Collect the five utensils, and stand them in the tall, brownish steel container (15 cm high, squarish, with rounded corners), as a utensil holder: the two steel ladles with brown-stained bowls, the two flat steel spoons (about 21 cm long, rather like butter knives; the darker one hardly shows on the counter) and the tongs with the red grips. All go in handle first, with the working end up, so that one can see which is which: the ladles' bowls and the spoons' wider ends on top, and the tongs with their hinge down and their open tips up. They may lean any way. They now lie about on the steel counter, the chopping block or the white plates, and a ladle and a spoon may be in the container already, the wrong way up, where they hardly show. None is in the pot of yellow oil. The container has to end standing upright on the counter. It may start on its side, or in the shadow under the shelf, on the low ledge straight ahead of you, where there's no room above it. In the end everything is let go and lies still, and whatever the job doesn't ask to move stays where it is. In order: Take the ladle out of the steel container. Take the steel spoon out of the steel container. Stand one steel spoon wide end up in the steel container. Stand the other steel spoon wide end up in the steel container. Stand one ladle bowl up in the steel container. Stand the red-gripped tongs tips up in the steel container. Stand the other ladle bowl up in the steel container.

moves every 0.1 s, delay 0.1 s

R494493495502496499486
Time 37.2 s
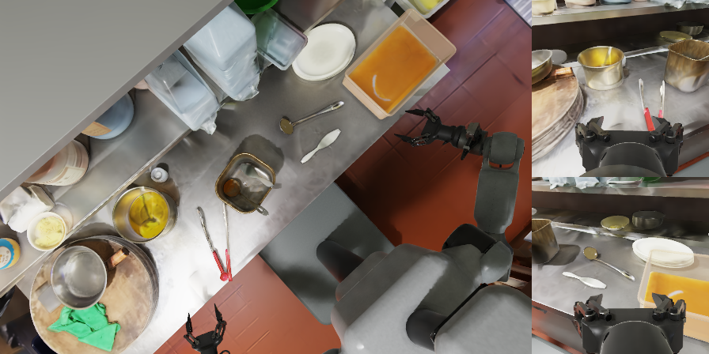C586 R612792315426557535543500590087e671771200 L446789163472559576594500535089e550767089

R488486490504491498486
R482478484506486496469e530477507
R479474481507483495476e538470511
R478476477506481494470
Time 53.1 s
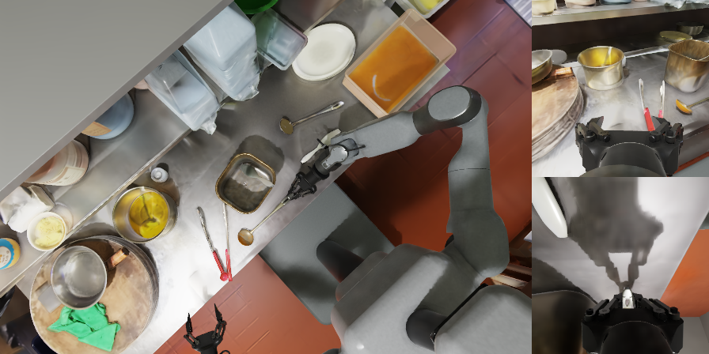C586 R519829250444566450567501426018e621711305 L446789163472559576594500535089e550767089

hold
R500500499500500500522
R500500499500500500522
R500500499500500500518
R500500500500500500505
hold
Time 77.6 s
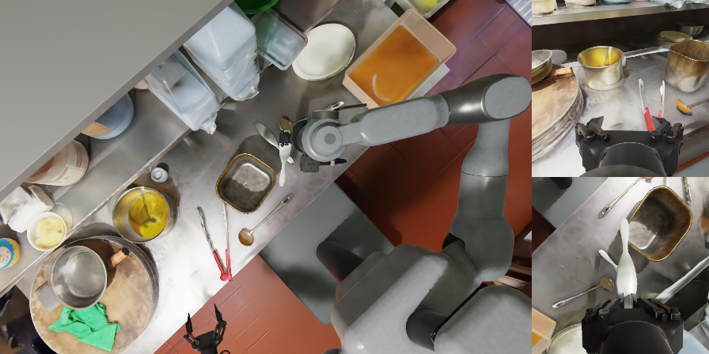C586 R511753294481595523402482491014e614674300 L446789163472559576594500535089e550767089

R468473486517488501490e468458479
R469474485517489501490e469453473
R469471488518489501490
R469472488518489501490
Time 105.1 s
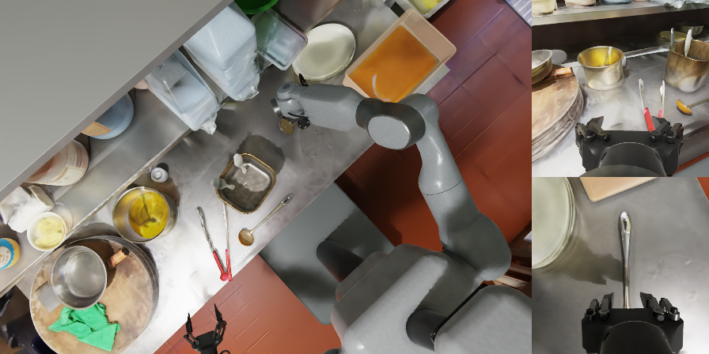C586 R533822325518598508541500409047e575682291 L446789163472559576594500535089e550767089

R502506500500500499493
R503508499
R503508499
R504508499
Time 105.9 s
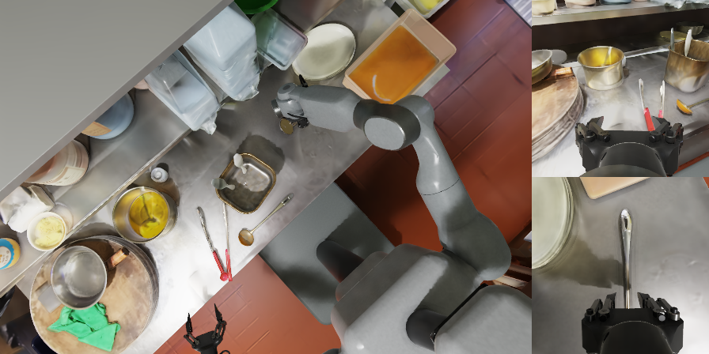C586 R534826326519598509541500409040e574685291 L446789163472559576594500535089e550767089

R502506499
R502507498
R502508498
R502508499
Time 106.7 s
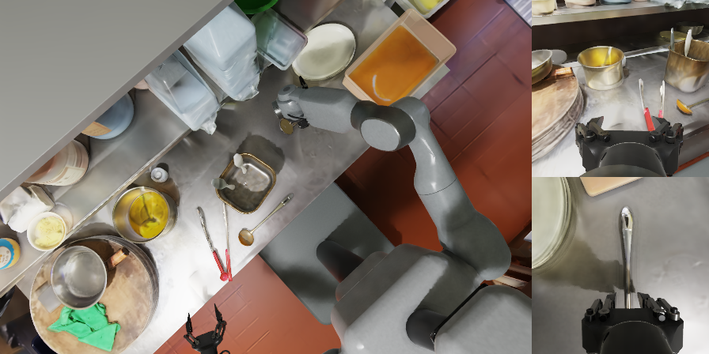C586 R535830326519598509541500409040e573687291 L446789163472559576594500535089e550767089

R501506498
R501506498
R501507498
R501508498
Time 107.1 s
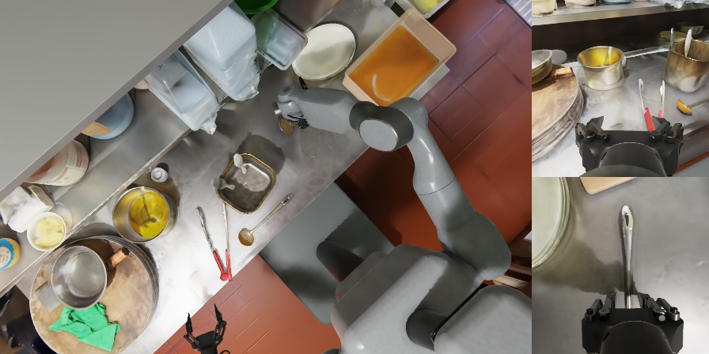C586 R535831327519598509541501409039e573689291 L446789163472559576594500535089e550767089

R500500500
R500500500
hold
hold
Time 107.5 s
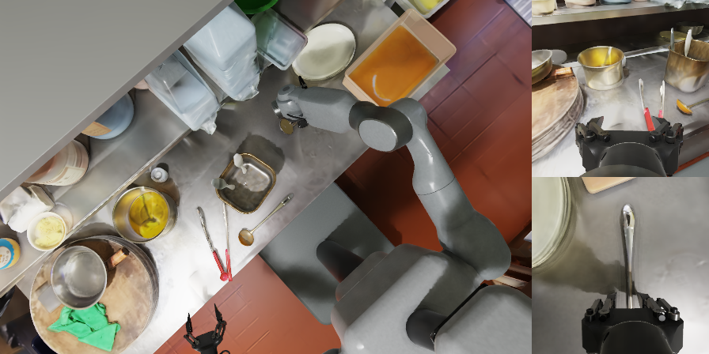C586 R534831327519598509541501409039e573689291 L446789163472559576594500535089e550767089

R502502498500500500461
R502502498500500500461
R502501498500500500472
R501500500500501500490
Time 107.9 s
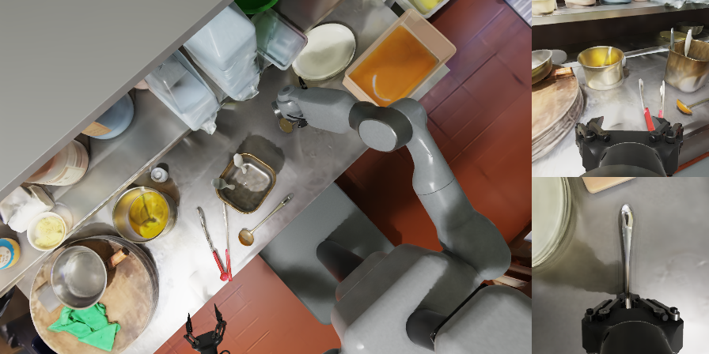C586 R534832327519598509541501409010e573689291 L446789163472559576594500535089e550767089

R500500500500501500490
R500500500500500500490
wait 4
R499487499
R499474498
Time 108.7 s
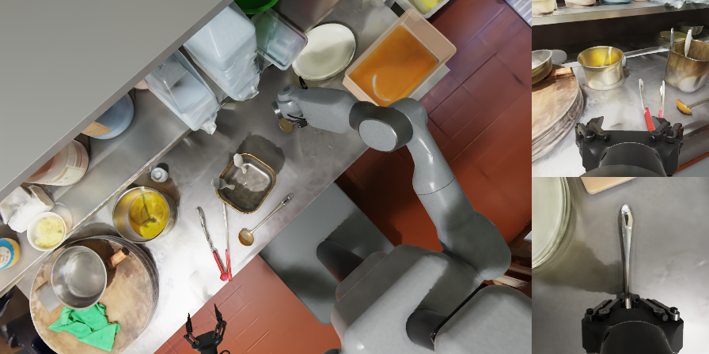C586 R535831326519598509541500409010e573686290 L446789163472559576594500535089e550767089

R493457494499499502490
R489449488498498504490
R482452477496496506490
R477458469495494507490
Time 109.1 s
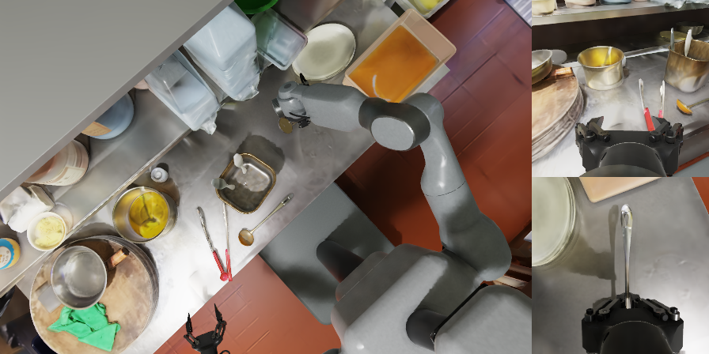C586 R530812319513599505545499411010e578673289 L446789163472559576594500535089e550767089

R475463463494494508490
R474465462494494508490
R475466462494494508490
R475466461493494508490
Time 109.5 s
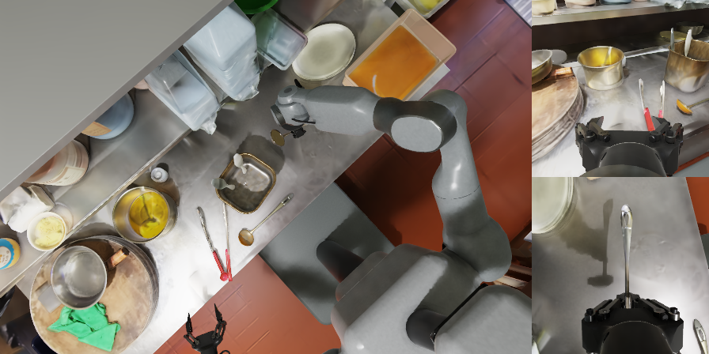C586 R521800306504600498552497414010e582664287 L446789163472559576594500535089e550767089

R475466461493494508490
R474466462494494509490
R474466461494493509490
R475466462494493508490
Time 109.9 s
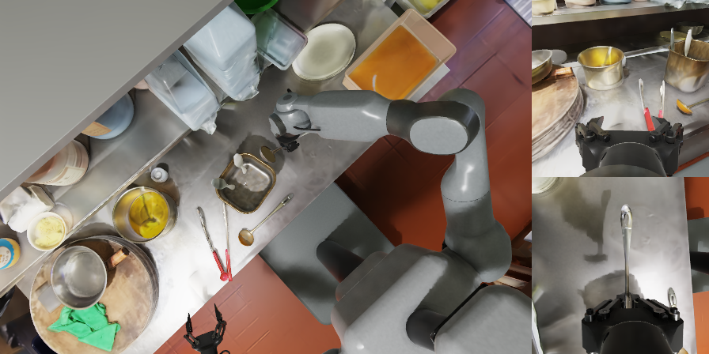C586 R511788290492599488560495420010e587657285 L446789163472559576594500535089e550767089

R475466462493494508490
R475467462493494508490
R475467462494494508490
R475467461494494508490
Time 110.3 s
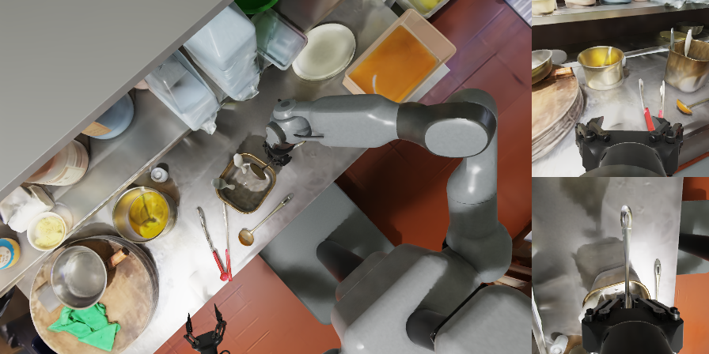C586 R501775274483596478567495426010e589653283 L446789163472559576594500535089e550767089

R475467460494493508490
R475467461494493508490e505501503
R475467460493494508490e504503504
R475467460492494508490
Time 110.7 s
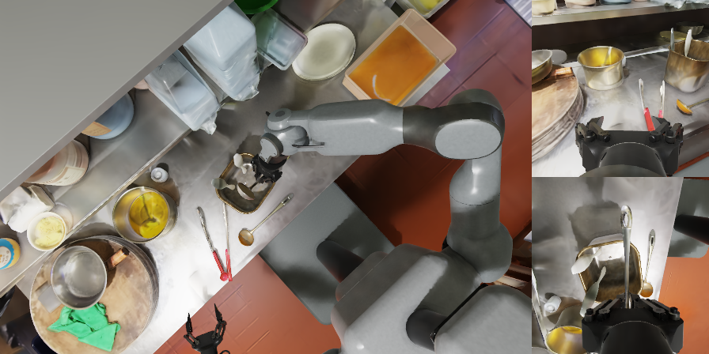C586 R490762258475591468574497433010e590652283 L446789163472559576594500535089e550767089

R476468461493494508490
R475468461494494508490
R475468460494493508490
R474468461494493508490e491506501
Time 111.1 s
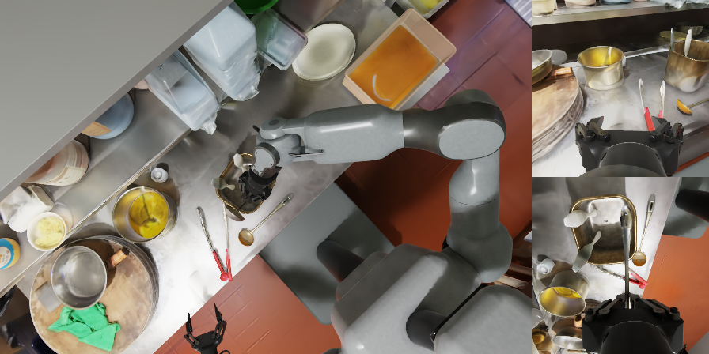C586 R481749243468584457580499440010e590652283 L446789163472559576594500535089e550767089

R484481477496496505490e495507503
R495495491
hold
hold
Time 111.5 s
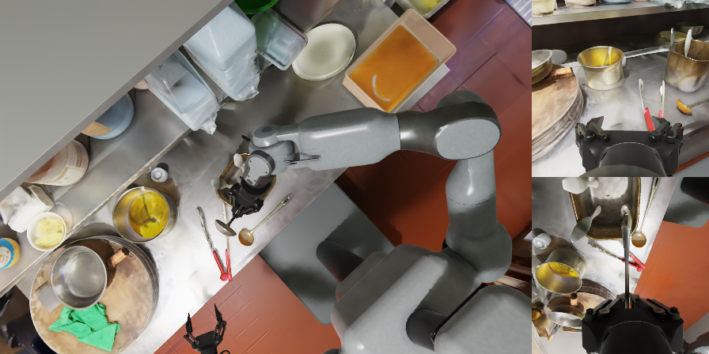C586 R477744237466581453582501443010e588654283 L446789163472559576594500535089e550767089

hold
R500512501
R500525501
R503536502
R504540503
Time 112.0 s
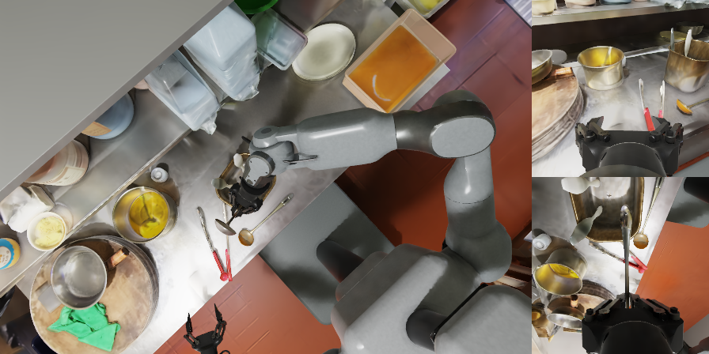C586 R476751237465581453582502443010e587657285 L446789163472559576594500535089e550767089

R504536503
R506536504e496522511
R506537506e498524512
R506529503
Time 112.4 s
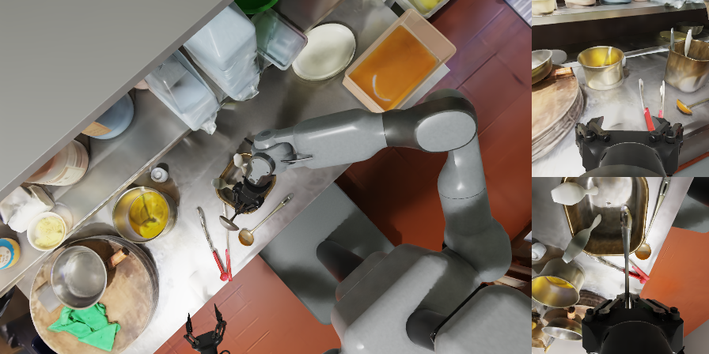C586 R478766239466581453582502443010e585664288 L446789163472559576594500535089e550767089

R506528504
R506533506
R506530506
R506530506
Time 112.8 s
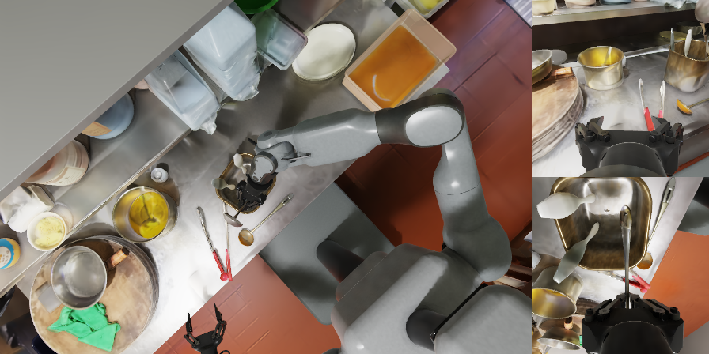C586 R480777241466581452582501443010e584671291 L446789163472559576594500535089e550767089

R504530508e499521508
R506528507e500520508
R504522504
R502518504
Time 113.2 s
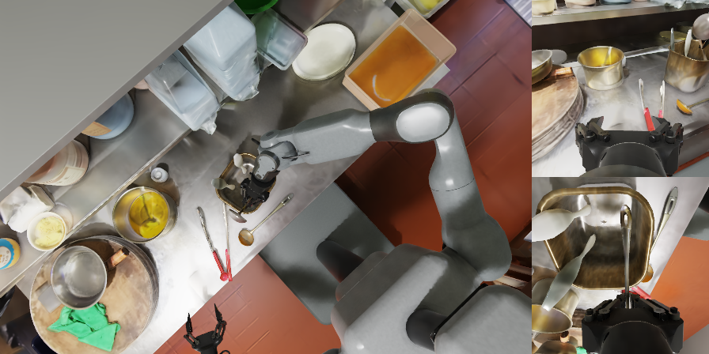C586 R481787242466581452582501443010e583677293 L446789163472559576594500535089e550767089

R502518505
R502514505
R502511504
R502510503
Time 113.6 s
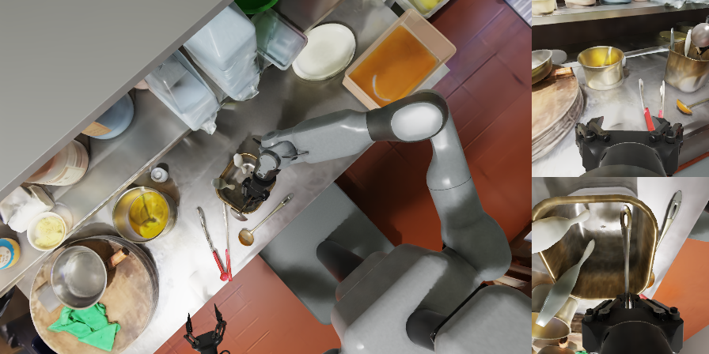C586 R482792244466581452582501443010e583681294 L446789163472559576594500535089e550767089

R502509503e502510504
R501508503e502510504
R500506502
R501506502
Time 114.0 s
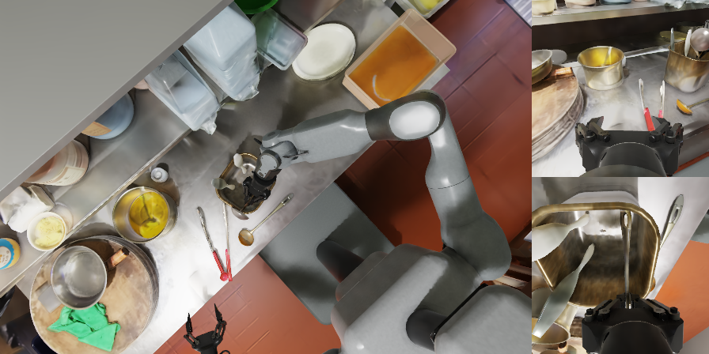C586 R482795244466581452582501443010e583683295 L446789163472559576594500535089e550767089

R501505502
R500505503
R500504503
R500503502
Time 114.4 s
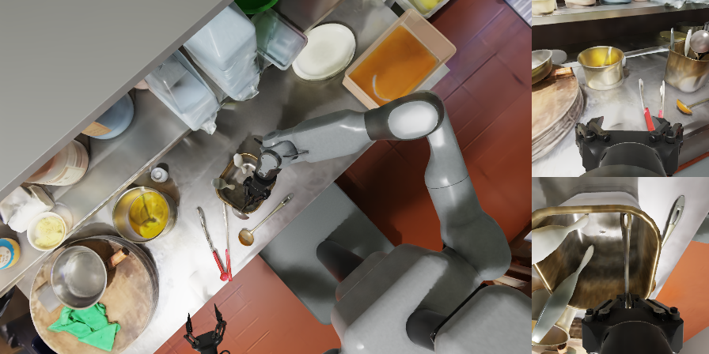C586 R482797245466581452582501443010e583684295 L446789163472559576594500535089e550767089

R500502501
R500501501
R501501501
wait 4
R500500500500501499518
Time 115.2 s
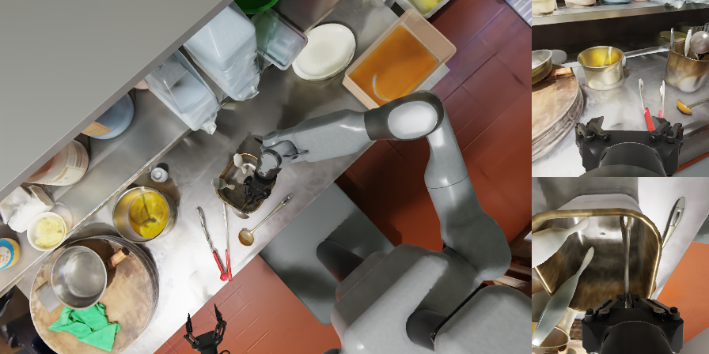C586 R483797245466581452582501443010e583684295 L446789163472559576594500535089e550767089

R500500500500501499518
R499499500500500500515
R499499500501500500505
hold
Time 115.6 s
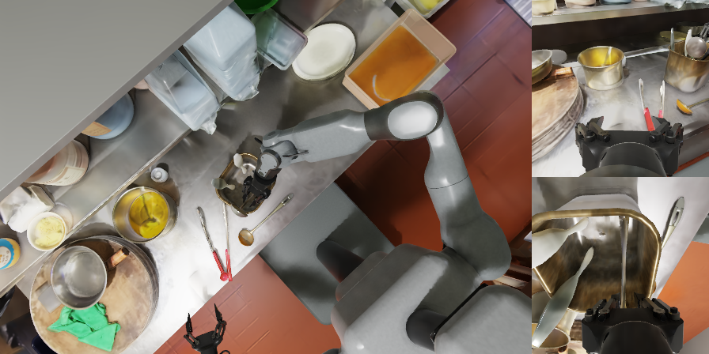C586 R482797245466581453582501442027e583684295 L446789163472559576594500535089e550767089

hold
hold
R505488504
R508475510
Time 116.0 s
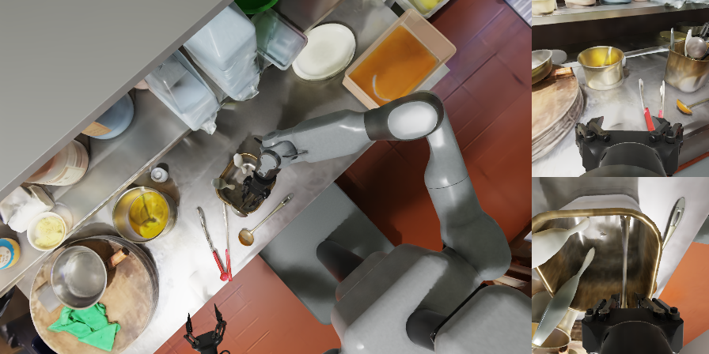C586 R484794246467582453582500443027e585681295 L446789163472559576594500535089e550767089

R512460520
R516452524501499501500
R522451527503497502500
R526453529505496503500
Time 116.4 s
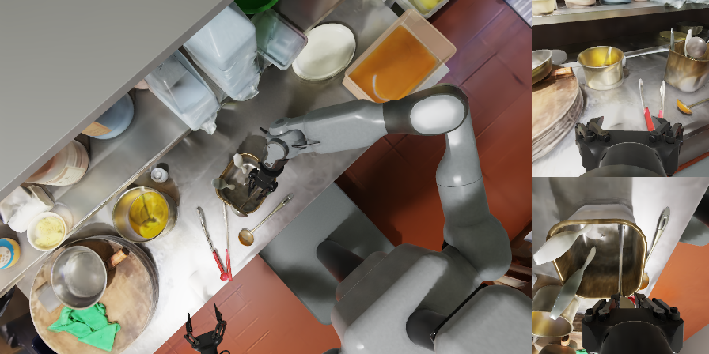C586 R490779253468582453584502445027e594673296 L446789163472559576594500535089e550767089

R532458529507495503500
R535460529508494503500
R536461528508494503507
R536461529508494503507
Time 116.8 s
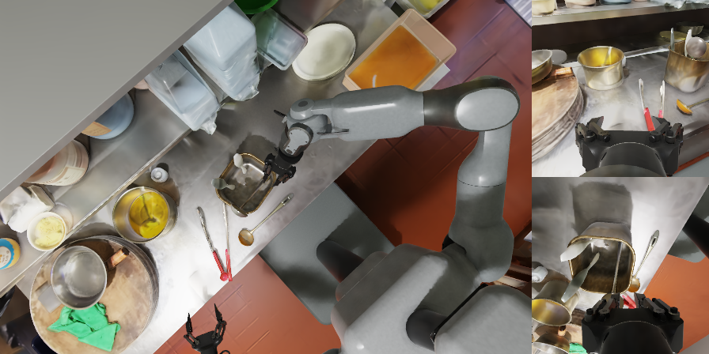C586 R504764263469586459588510454029e610662295 L446789163472559576594500535089e550767089

R536461528508493503509e543477489
R535461528508494503506e543480488
R536461529508494503508
R536461528508493503505
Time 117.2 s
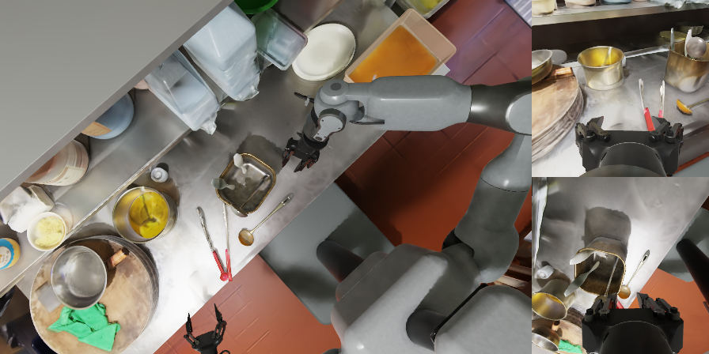C586 R519749274471589466593517466039e627655291 L446789163472559576594500535089e550767089

R535462528508494503507
R535462527508494504505
R536461527508493504507
R536461527507494504505e537495484
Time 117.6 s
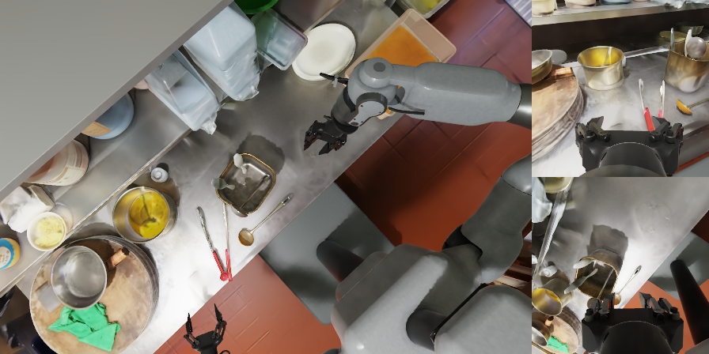C586 R535735284472592473595523479047e642653286 L446789163472559576594500535089e550767089

R534461528507494504507e533494482
R535461529508494503505
R520475518505497502500
R505490507
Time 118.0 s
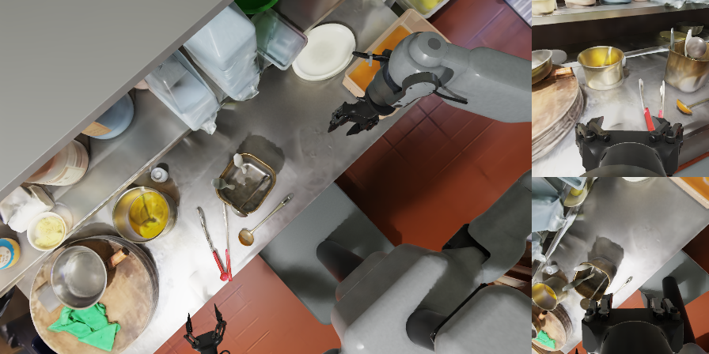C586 R547721293471593479596528490053e652652282 L446789163472559576594500535089e550767089

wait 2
L500499501e499499499
L498497504500502500500e494497496
L497493509501504500500e488494491
L496491514502505500500e483490487
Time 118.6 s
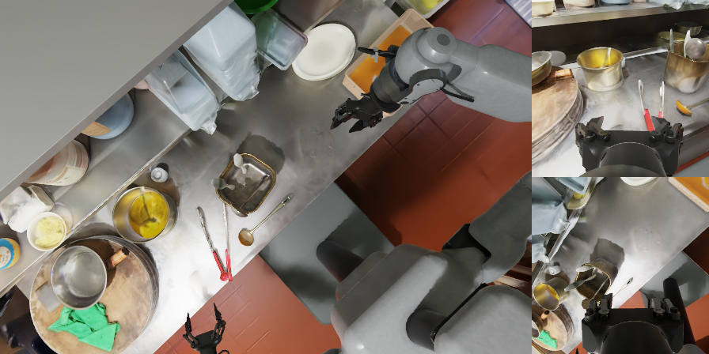C586 R547721293471593479595528489053e654653281 L445787165474558577595500532089e547766087

L496490517501506500500e478486484
L496489521501507499500e472482482
L496488524501508498500e466478481
L498489527501509498500e461473481
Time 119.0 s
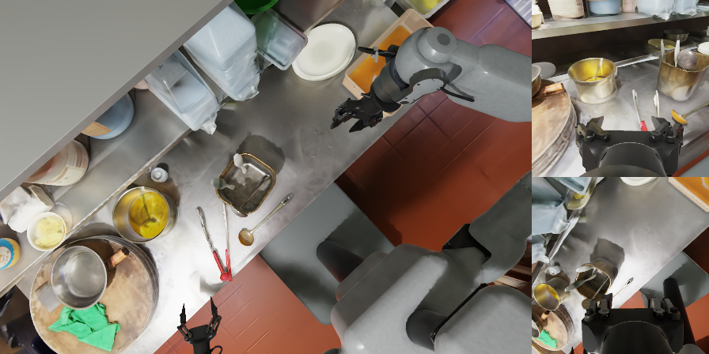C586 R547721293471593479595528489053e654653281 L443781174482556581597499523089e535759081

L500489530500510497500e456468482
L503491531499510495500e452464484
L504493532498510493500e448459488
L507498532497510492500e446455493
